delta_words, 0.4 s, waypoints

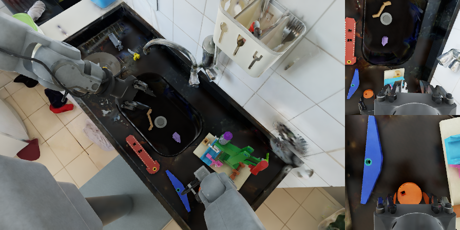R 135 906 -2, 3 100 -1, 78 -1 63, 61. L -69 604 265, 57 82 7, 50 -42 76, 40. Camera 1080, 0 94 34, 100 0 0

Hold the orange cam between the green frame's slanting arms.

R right 0 close 48 L right 0 open 1
